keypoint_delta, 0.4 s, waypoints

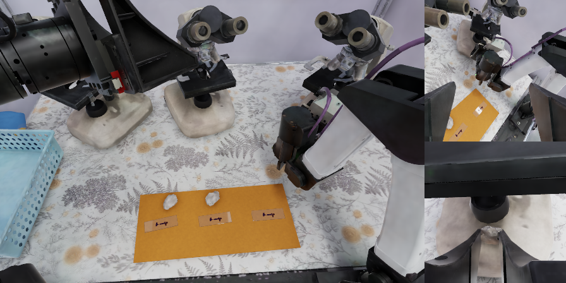R 282 487 447, 71 4 71, 70 10 -71, 22. L -58 173 261, 77 10 63, 59 -49 -64, 87. Camera 571, -1 79 61, 100 1 0

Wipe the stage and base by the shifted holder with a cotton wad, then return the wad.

R490506509513507486482501519 L500500500
